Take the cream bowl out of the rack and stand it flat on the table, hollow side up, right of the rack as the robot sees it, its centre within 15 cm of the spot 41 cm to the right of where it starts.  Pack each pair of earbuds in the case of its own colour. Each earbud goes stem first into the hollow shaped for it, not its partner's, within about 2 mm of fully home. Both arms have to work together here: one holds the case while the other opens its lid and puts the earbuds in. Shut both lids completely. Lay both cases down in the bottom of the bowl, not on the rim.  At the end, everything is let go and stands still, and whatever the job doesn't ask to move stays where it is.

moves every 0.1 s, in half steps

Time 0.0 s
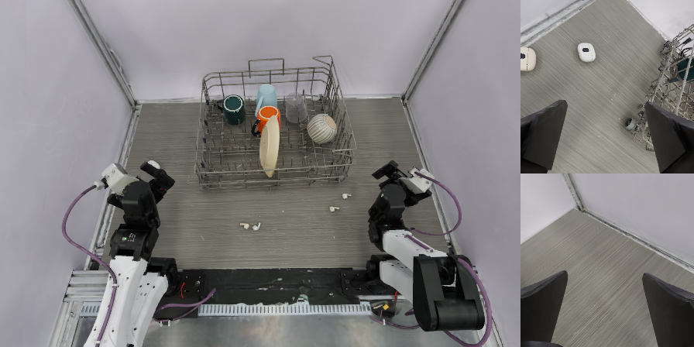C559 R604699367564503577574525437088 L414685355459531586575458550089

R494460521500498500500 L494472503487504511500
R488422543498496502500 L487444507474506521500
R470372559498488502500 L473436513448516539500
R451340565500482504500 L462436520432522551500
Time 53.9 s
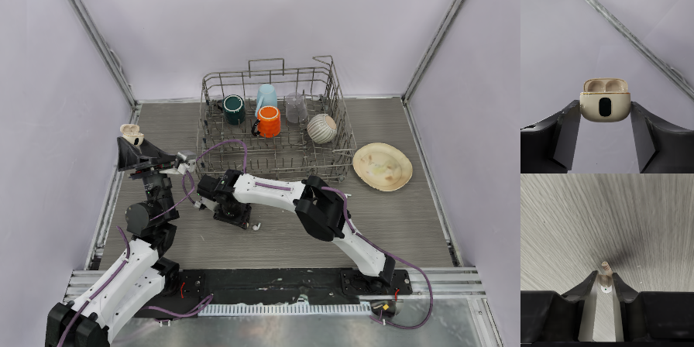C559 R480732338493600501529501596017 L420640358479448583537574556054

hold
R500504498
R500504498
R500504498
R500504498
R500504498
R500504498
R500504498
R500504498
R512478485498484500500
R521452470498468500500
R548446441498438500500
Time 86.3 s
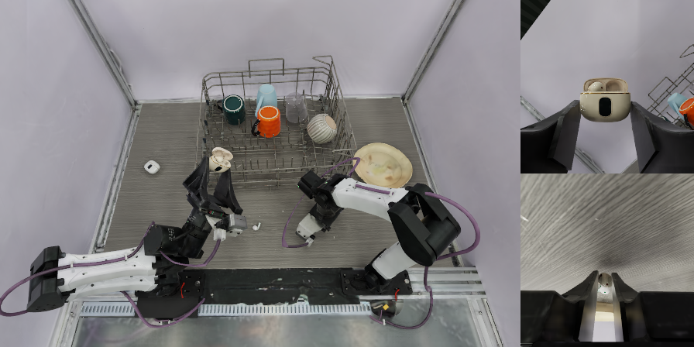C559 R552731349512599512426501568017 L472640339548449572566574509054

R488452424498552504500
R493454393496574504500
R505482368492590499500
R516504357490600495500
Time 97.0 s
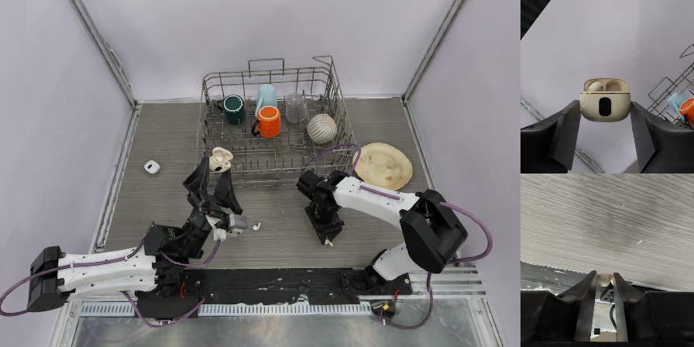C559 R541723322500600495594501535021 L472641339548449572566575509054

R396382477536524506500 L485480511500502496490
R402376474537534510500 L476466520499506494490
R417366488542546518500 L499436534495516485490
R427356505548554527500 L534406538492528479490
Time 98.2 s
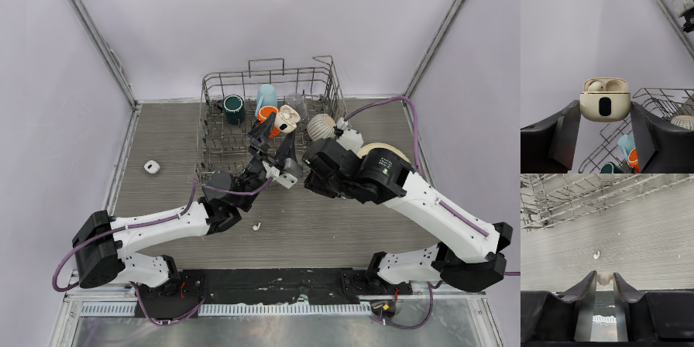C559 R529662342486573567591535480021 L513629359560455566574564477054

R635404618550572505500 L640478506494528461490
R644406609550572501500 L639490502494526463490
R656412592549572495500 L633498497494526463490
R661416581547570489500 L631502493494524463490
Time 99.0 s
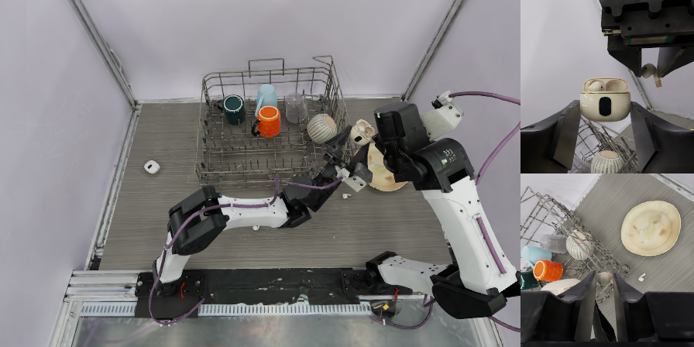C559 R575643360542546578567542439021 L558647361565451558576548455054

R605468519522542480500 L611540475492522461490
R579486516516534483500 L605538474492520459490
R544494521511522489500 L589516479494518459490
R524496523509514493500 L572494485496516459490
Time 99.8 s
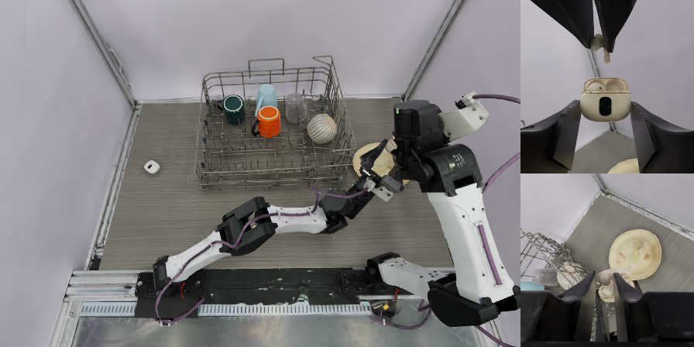C559 R587640361556538573561541432021 L581656359560439552578529444054

R509498515506508497500 L499474494499504488490
R505498513504506498500 L500486496499504490490
R503498510 L498486496499504492490
R501498506 L498486496499502492490
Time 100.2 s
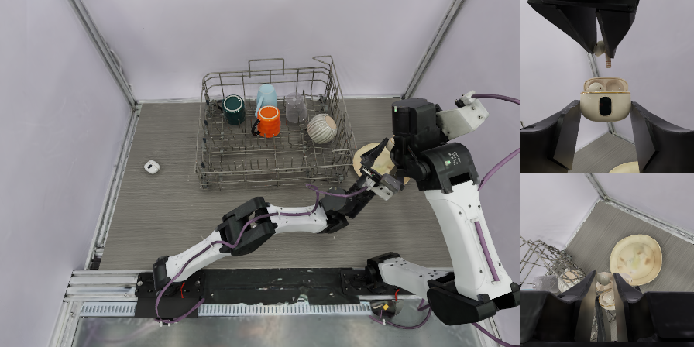C559 R588640363559536572559542431021 L581656359559438552578527443054

L498486496499502492490
L498486496501502492490
L498490496
L500496496
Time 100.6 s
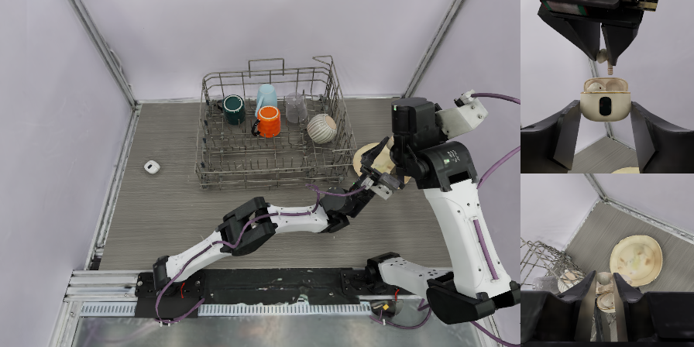C559 R588640363559536572559542431021 L581654359558436551578525443054

hold
hold
hold
hold
hold
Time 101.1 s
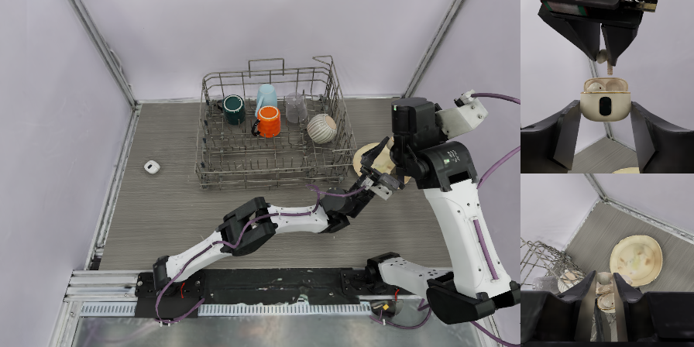C559 R588640363559536572559542431021 L581654359557436551578524443054

hold
hold
hold
hold
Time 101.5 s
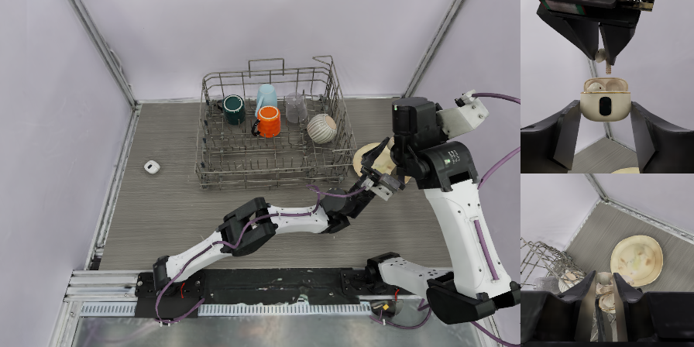C559 R588640363559536572559542431021 L581654359557436551578524442054

hold
hold
R499508492
R497516486498502502500
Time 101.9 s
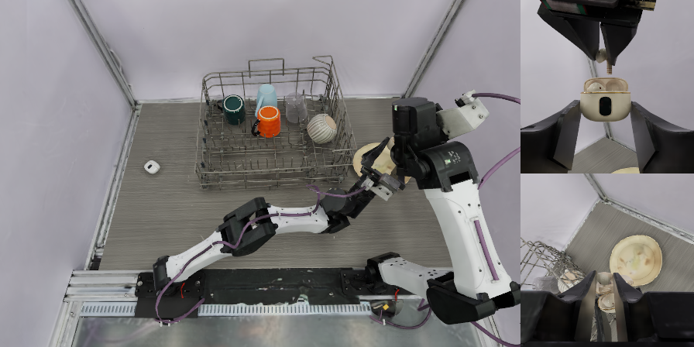C559 R588640362559536572559542431021 L581654359557436551578524442054

R498522480
R498532478496506504500
R498536482494506501500
R497536486492506499500
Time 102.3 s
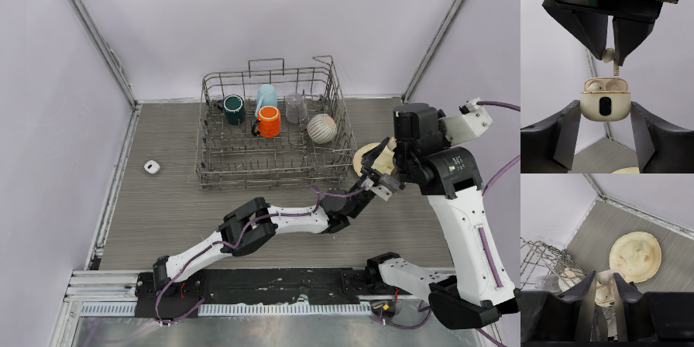C559 R588641359559537572557544431021 L581654359557436551578524442054

R499530492492504497500
R501524494494504497500
R500520496496504496500
R500518498496502496500
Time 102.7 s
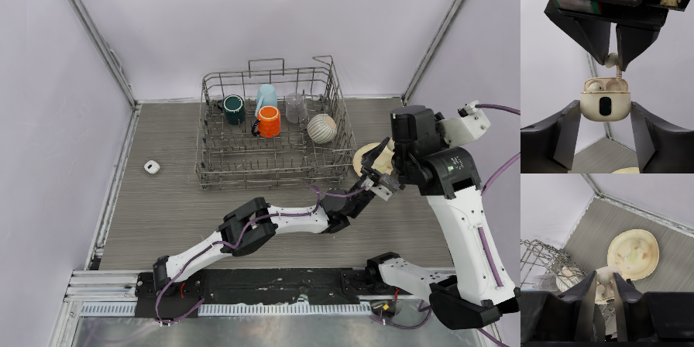C559 R588642358560538571556544429021 L581654359557436551578524442054

R500518498496502496500
R500518500496502496500
R500514500
R500508502
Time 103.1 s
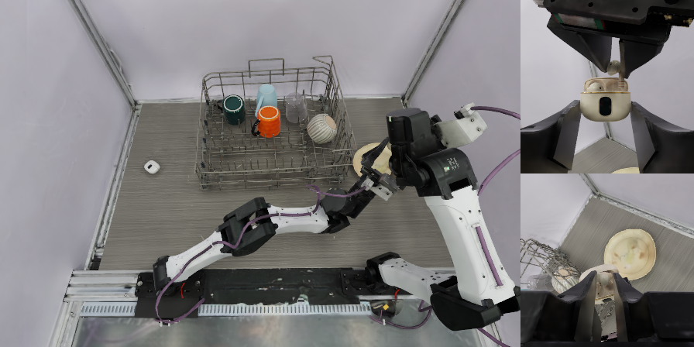C559 R588645358561538570556542428021 L581654359557436551578524442054

hold
hold
hold
hold
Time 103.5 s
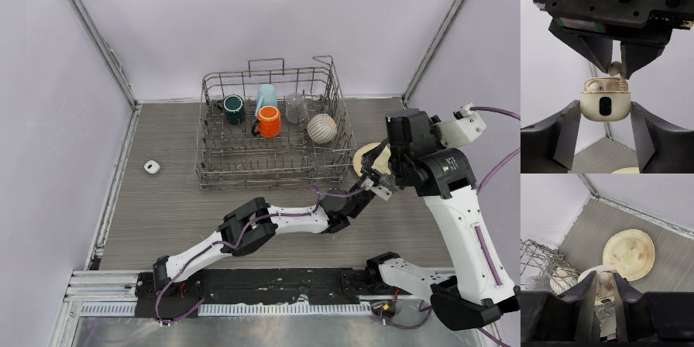C559 R588645358561538569556541428021 L581654359558436551578524442054

hold
R496504504498498498500
R491508505496496496500
R490514503496496496500
R492516503
R494514503
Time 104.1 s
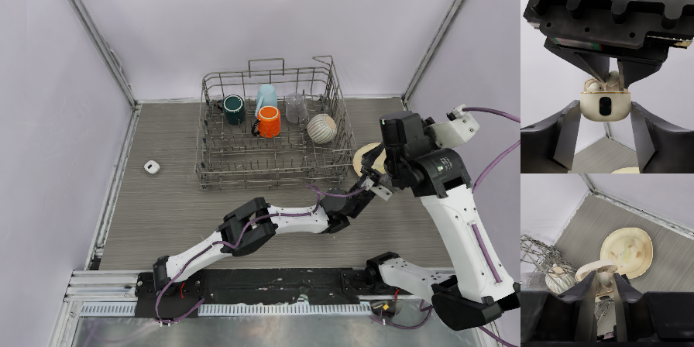C559 R587648358561539569558538428021 L581654359558436551578524442054

R496508502
hold
hold
hold
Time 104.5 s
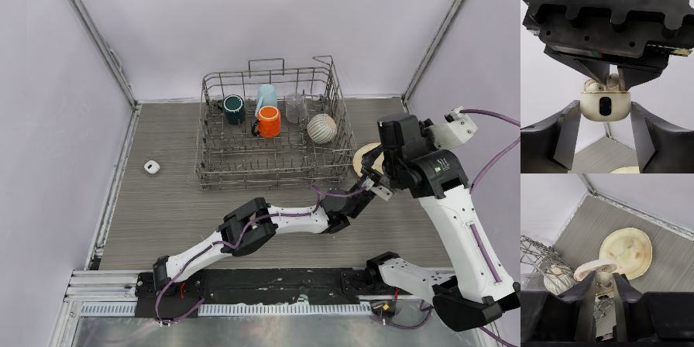C559 R587648358562538569558538428021 L581654359558436551578525442054

R496500502
L498496502
hold
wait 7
R500500502500500500514
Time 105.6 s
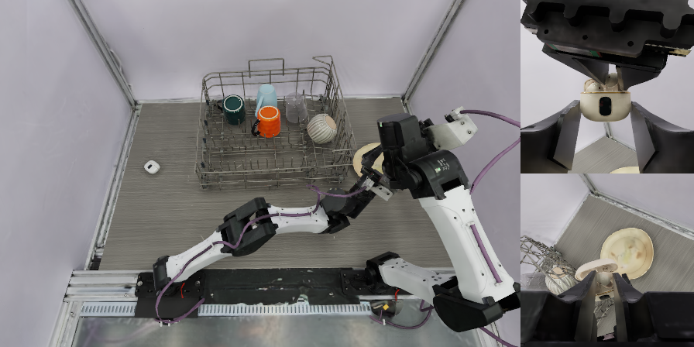C559 R587648358561538569558539428021 L581654359558436551578525442054

R500500502
hold
R498502500500500500492
R500502500500500500491
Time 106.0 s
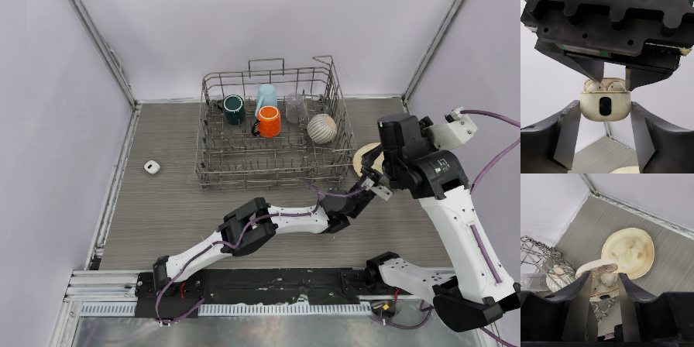C559 R587648358561537570558539428029 L581654359558436551578524443054

R500502500500500500493
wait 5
R502496498
R504492500
R506482499498500500504
R508470497
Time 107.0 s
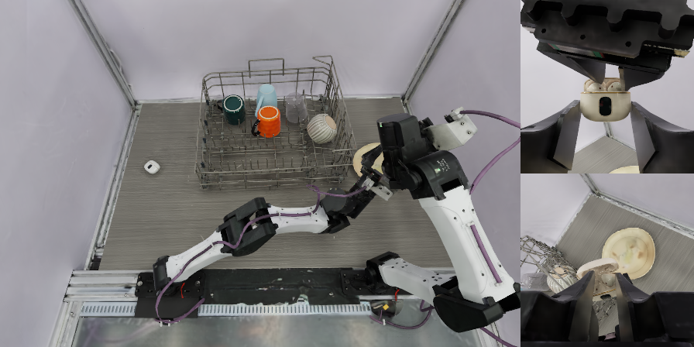C559 R586648359561537570558540429026 L581654359558437551578525443054

R506464497
R509462493
R511474491
R511484491
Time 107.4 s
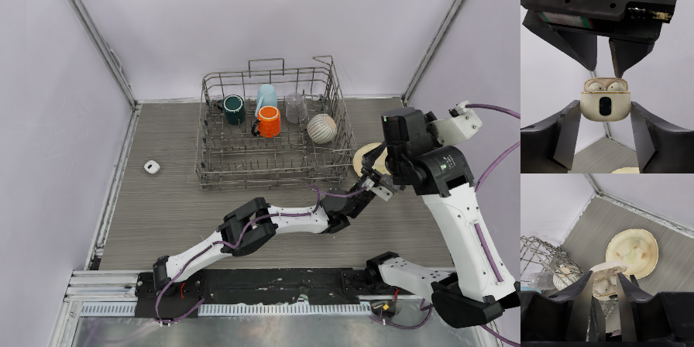C559 R586644359560537571558541430029 L582654358558436550578525442054

R511490493
R509490493
R509488493
R509488493
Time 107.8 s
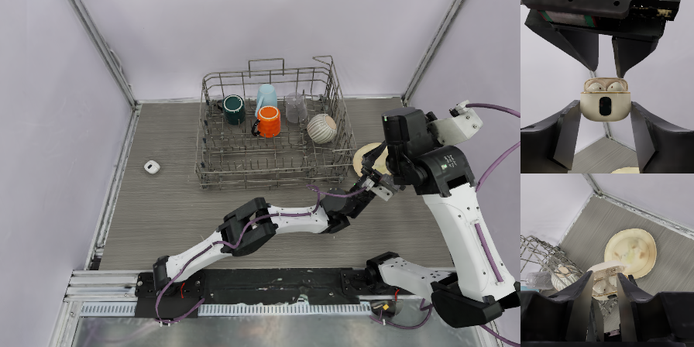C559 R587644359560538570558540429029 L582654358558436550578525442054

R509488495
R506494497
R502498498
hold
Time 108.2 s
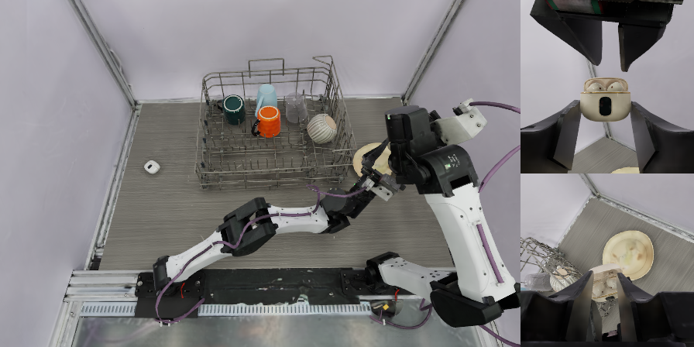C559 R588643358561538570558539428029 L582654358558436550578525442054

hold
hold
hold
hold
R499496506488484501492
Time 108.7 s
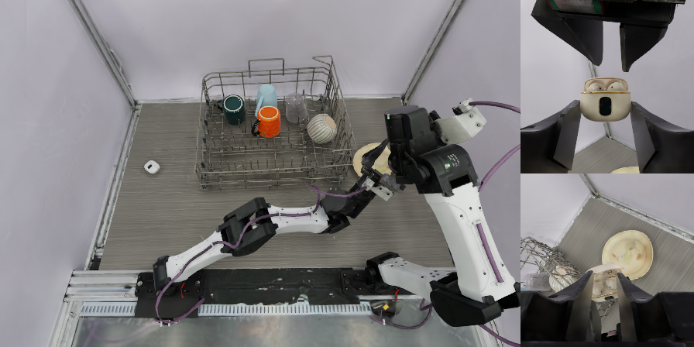C559 R587643358560538570558538428028 L582654359558436551578525442054

R499496510474468503492
R499494514461454506486
R490500517453442505492
R484514522451440509489
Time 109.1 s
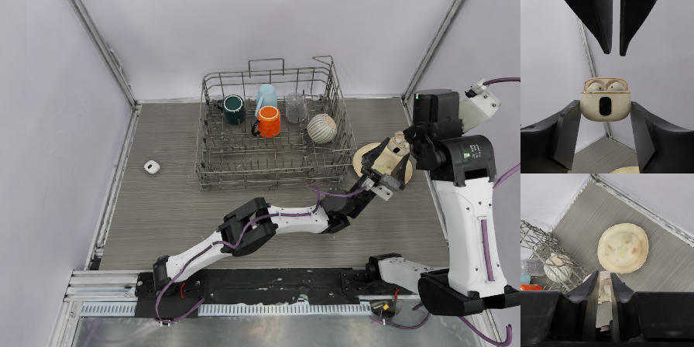C559 R591640359552548571565532431014 L582654359558436551578525442054

R483526528450442513494
R489538531456454518494
R491542533464464518500
R486546523476474516500
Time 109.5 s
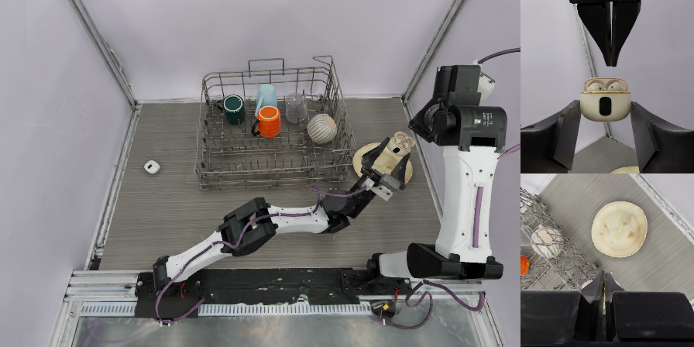C559 R592644366534568565576521438002 L582654359558436551578525442054

R484540515489482511500
R483528504497488508500
R488524503500494504500
R491508505506496503500
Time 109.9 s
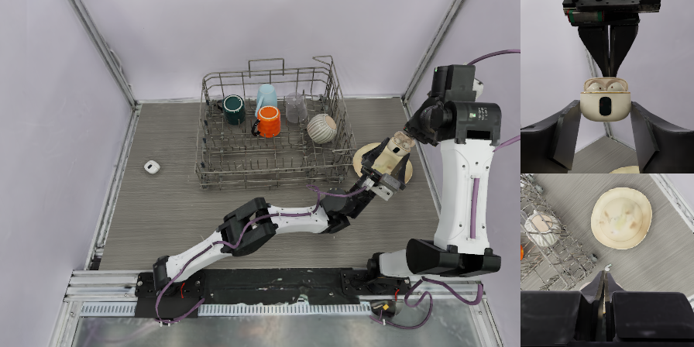C559 R591648366528572563578521441002 L581654359558437551578525442054

R494504503506498503500
R494504501
R494504501
R494504501
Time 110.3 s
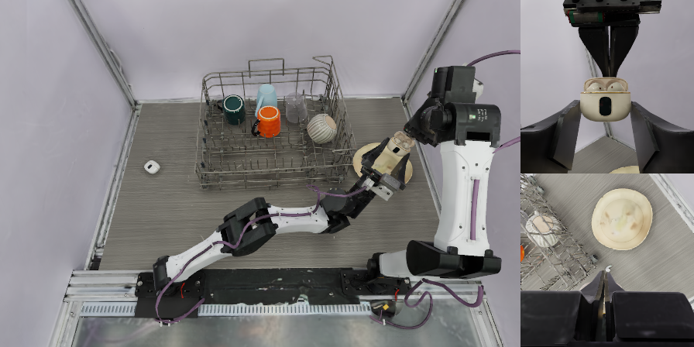C559 R590648366528571564578521441002 L581654359558437551578525442054

R494504501
R494504501
R494504501
R496504500
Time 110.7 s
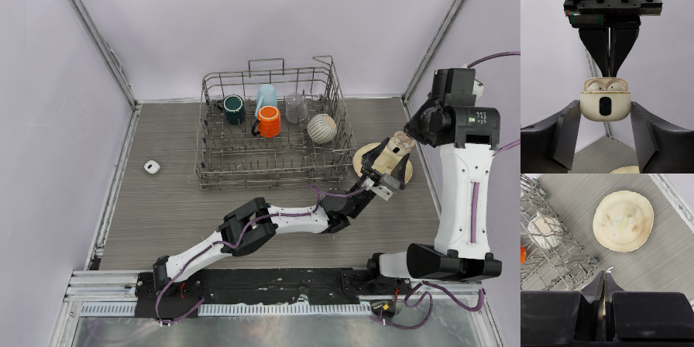C559 R590648367528570565578522442002 L581654359558437551578525442054

R496504500
R496504500
R496504500
R496504498
R498502498
R498504498
hold
R498502498
R498502498
R498502498
R493500491
R488500483
R486494477
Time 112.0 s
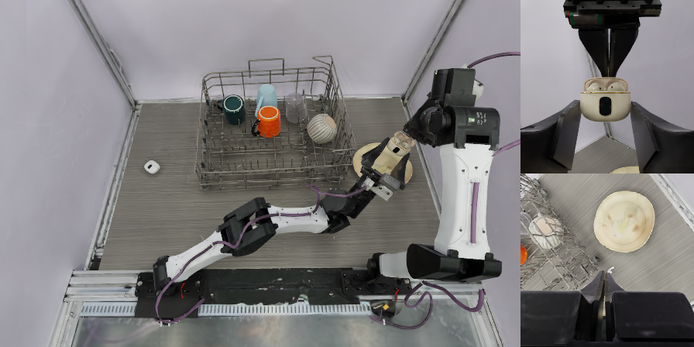C559 R590648367528570566578523442002 L581654359558436551578524442054

R485490470
R481490466
R480490464
R476490459
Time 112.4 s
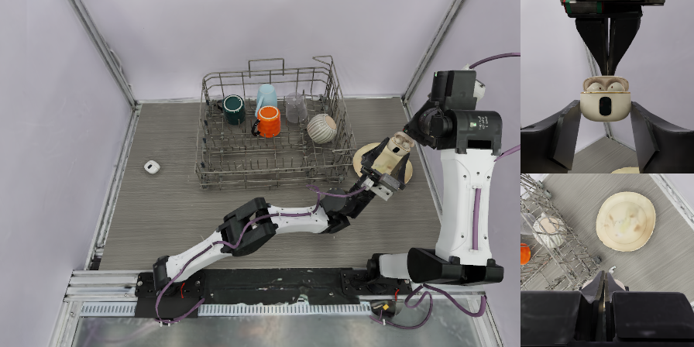C559 R589646365528569567578524443002 L581654359558436551578524442054

R474494457494498499500
R480490458498502496519
R488478461509506491519
R486482458522510482540 L500504502
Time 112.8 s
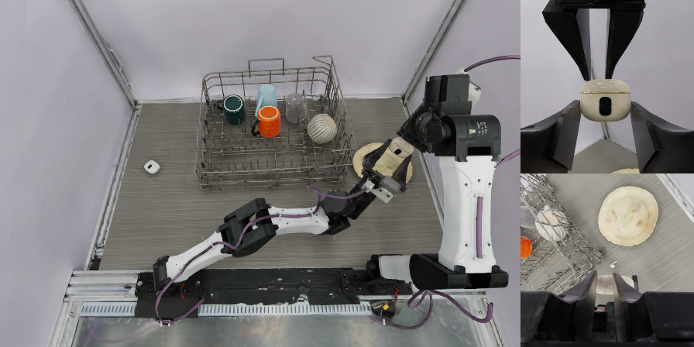C559 R585645362528568568579524444020 L582654357558435549577525441054

R490490457531514473535 L497506506
R499504470531518471540 L497504508
R517494496537524472523 L495502508
R530474523536528478512 L495502508
